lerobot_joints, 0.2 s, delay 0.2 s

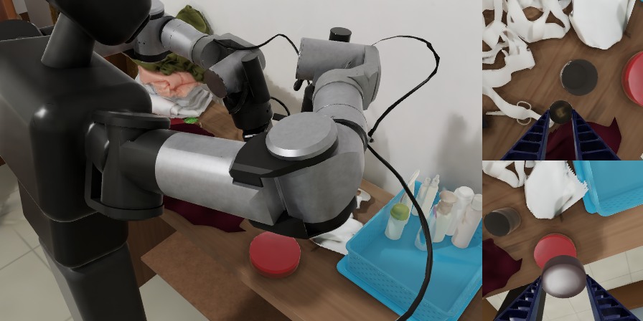R joints -76 -99 53 -114 -109 93 -35, 291 -332 182, 0 1 -100, -27 -96 -1, 53. L joints -101 18 -74 -81 81 71 55, 360 -165 89, 18 -30 -94, -81 -59 3, 29. Camera -229 -708 790, 52 57 -64, 74 -67 0
{"right_j1.pos": -75.6, "right_j2.pos": -98.7, "right_j3.pos": 53.0, "right_j4.pos": -113.8, "right_j5.pos": -109.4, "right_j6.pos": 93.2, "right_j7.pos": -35.3, "right_grip.pos": 51, "left_j1.pos": -100.8, "left_j2.pos": 18.3, "left_j3.pos": -73.7, "left_j4.pos": -81.1, "left_j5.pos": 81.0, "left_j6.pos": 70.6, "left_j7.pos": 55.1, "left_grip.pos": 28}

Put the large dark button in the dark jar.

{"right_j1.pos": -75.6, "right_j2.pos": -98.7, "right_j3.pos": 53.0, "right_j4.pos": -113.8, "right_j5.pos": -109.4, "right_j6.pos": 93.2, "right_j7.pos": -35.3, "right_grip.pos": 12, "left_j1.pos": -106.0, "left_j2.pos": 13.7, "left_j3.pos": -77.8, "left_j4.pos": -75.6, "left_j5.pos": 85.1, "left_j6.pos": 65.4, "left_j7.pos": 62.6, "left_grip.pos": 0}
